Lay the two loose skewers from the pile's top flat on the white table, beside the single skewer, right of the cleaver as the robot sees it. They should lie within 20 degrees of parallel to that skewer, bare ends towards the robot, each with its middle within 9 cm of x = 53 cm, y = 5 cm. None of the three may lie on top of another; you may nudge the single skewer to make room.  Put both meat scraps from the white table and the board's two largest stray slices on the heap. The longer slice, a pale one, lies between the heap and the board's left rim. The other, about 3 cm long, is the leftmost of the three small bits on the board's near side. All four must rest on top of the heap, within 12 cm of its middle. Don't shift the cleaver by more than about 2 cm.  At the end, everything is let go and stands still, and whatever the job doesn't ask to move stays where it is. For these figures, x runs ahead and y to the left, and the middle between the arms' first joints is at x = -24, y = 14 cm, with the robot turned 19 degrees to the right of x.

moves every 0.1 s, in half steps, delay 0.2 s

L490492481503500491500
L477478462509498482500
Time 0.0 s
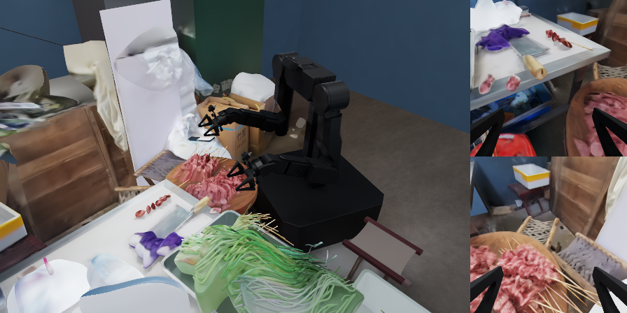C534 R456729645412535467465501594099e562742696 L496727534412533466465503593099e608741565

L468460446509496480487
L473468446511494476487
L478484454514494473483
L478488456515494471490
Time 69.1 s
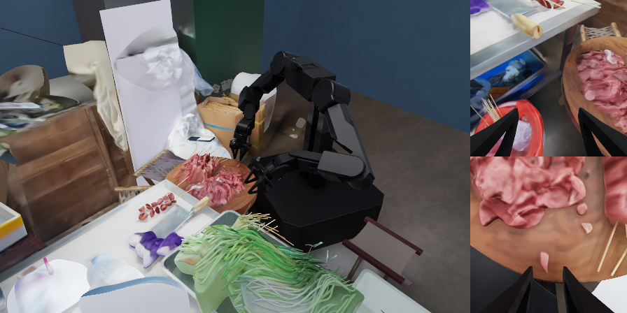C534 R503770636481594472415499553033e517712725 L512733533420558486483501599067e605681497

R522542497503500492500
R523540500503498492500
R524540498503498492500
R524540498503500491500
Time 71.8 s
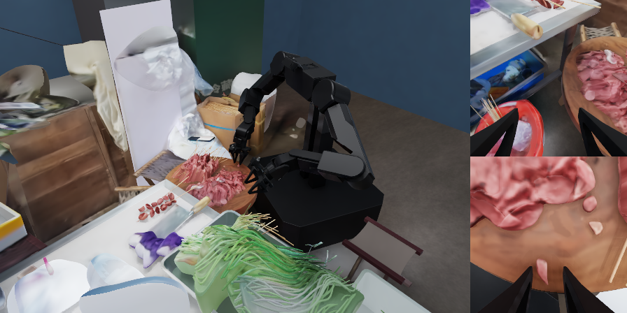C534 R504775636483595474416500554033e517714723 L512733533420558486483501599067e605681497

R509508499
R509508499
R510508502
R510508502
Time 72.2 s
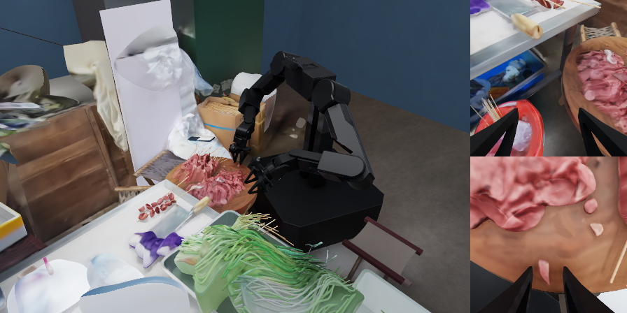C534 R504775635483595473416500554033e517714723 L512733533420558486483501599067e605681497

R510508502
R510508502
R510508502
R508506501
R506506500
R504504501
hold
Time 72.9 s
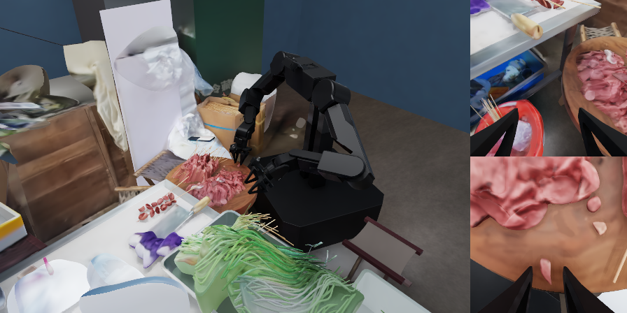C534 R505775635483595473416500554033e518714723 L512733533420558486483501599067e605681497

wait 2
R503506497
R506510496
R506512496
R501510498
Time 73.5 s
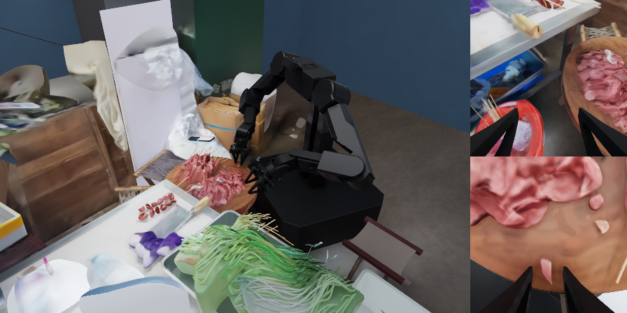C534 R506776635484595474416500554033e518715723 L512733533420558486483501599067e605681497

R498508499
R498508499
R498508499
R500508500
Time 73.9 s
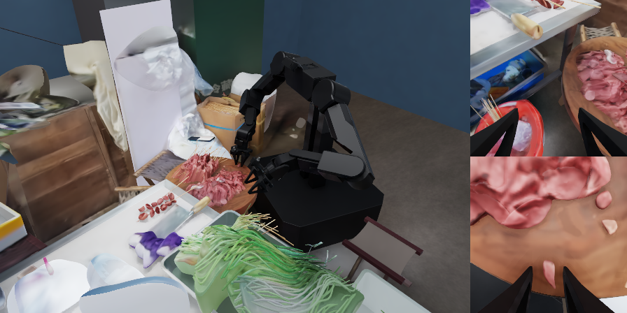C534 R506778635484595474416501553033e518715723 L512733533420558486483501599067e605681497

R498508499
R500508500
R500508500
R500508500
R500508500
R500508500
R500508500
R500508500
R500508500
R500508500
R500508500
R500508500500500500495
R500508500500500500495
R499508502500500500492
R501506503503500499492
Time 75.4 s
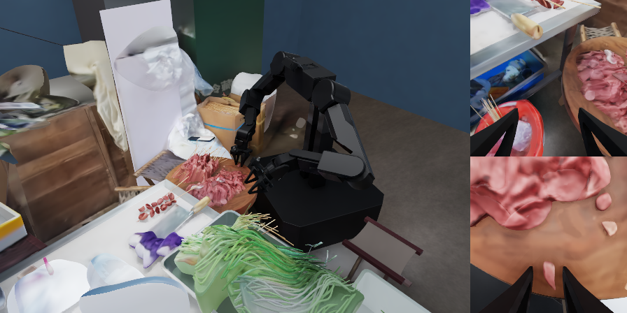C534 R506778635484595473415501553031e518715723 L512733533420558486483501599067e605681497

R503506503503500499492
R504506501501500498492
R504506501501500498492
R506506502503500499492
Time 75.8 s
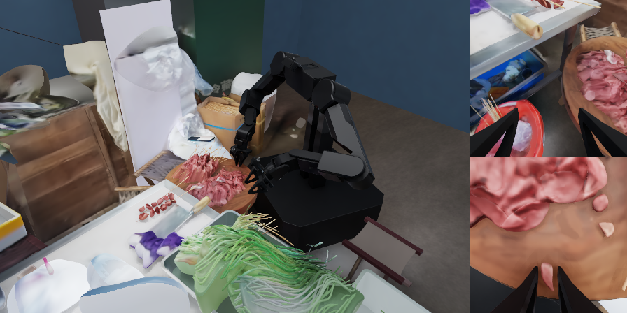C534 R505778635483595473416500554019e518715723 L512733533420558486483501599067e605681497

R505504504503500499494
R503500503500500500495
R506500502501500498495
R505500504501500498495
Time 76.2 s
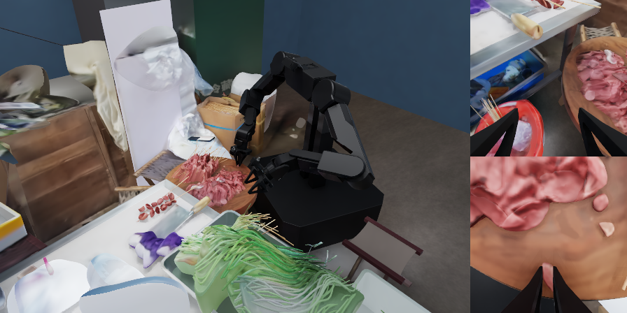C534 R505778635483595473416500554010e518715723 L512733533420558486483501599067e605681497

R504500501500500500495
R503478503500500500506
R505458504
R503430503
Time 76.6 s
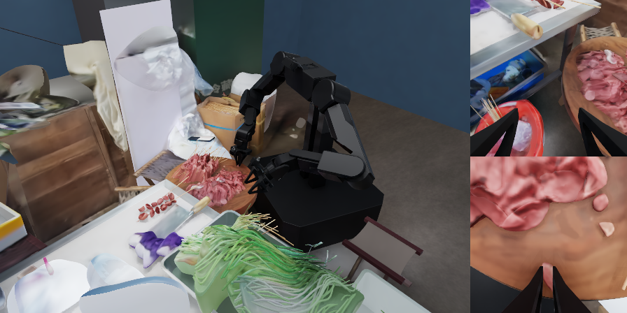C534 R505778635484595474416500554010e518715723 L512733533420558486483501599067e605681497

R499410504494498504500
R489430502495498507500
R476454496493500508500
R474470495495502509500
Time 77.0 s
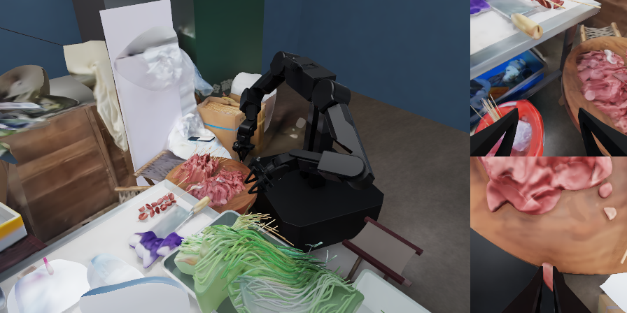C534 R510771637488596476415503553010e518714724 L512733533420558486483501599067e605681497

R479474499495502507500
R482476498496500505500
R482476498496500505500
R483480500498502506500
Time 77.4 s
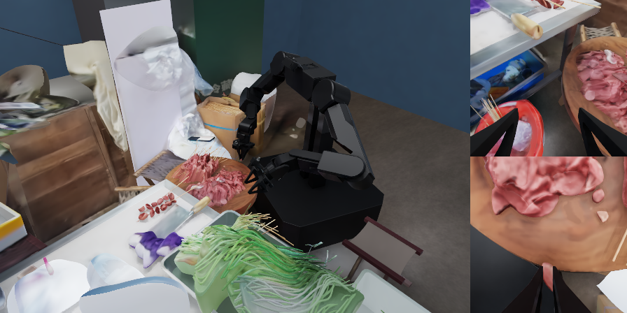C534 R509769636487596475415502553010e517713725 L512733533420558486483501599067e605681497

R491488501
R496494501
R496498501
R496498501
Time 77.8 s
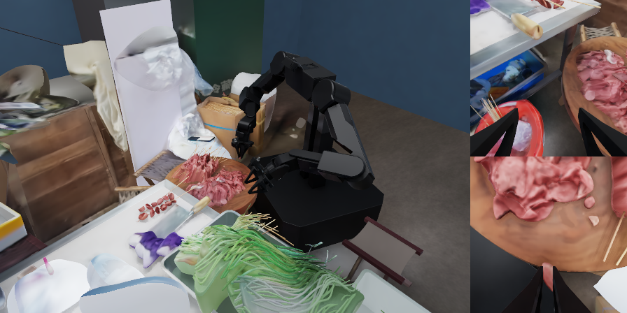C534 R508766636485595474415501553010e517712725 L512733533420558486483501599067e605681497

hold
hold
R490480475
R482460449
R475460417493498502500
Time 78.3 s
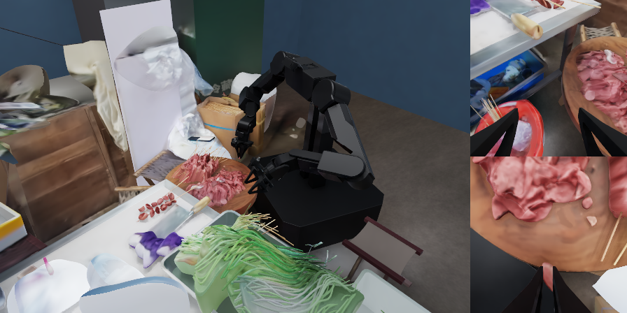C534 R507766637485596475415500553010e516712724 L512733533420558486483501599067e605681497

R480476408491496501500
R480496420
R484508450e469502444
R483512447e468498442
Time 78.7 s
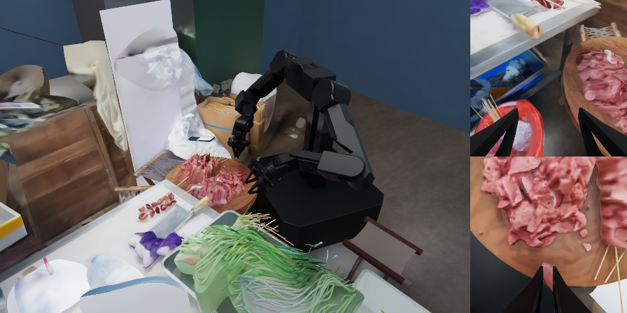C534 R502758624484595473415500553010e510714714 L512733533420558486483501599067e605681497

R486522440504498495500
R485526424504500495500
R492522444
R494528457
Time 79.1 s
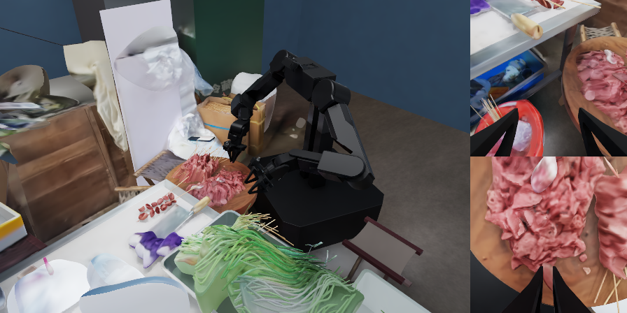C534 R497758613482594472415500553010e505714704 L512733533420558486483501599067e605681497

R494536464e483496458
R497536461e483494453
R494528468
R501528475
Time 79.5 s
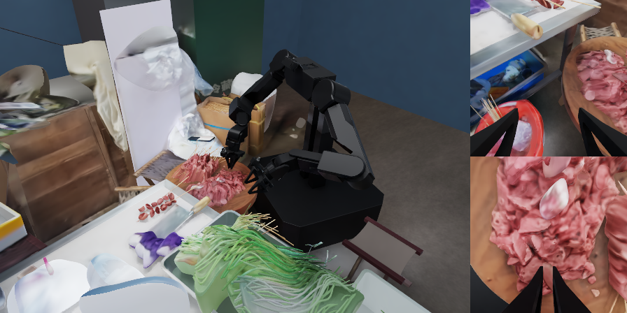C534 R494761604483595472415500553010e502715695 L512733533420558486483501599067e605681497

R509532482502500494500
R509530486
R510530491e495498483
R514532490504498495500e496500482
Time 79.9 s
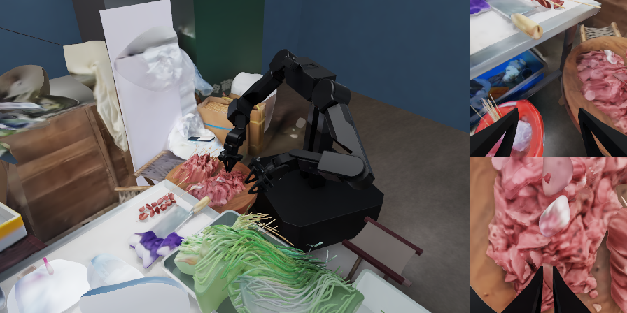C534 R492764601482594472416500554010e501714690 L512733533420558486483501599067e605681497

R508528490
R506524489
R508520490503500497515
R512516491503500497515
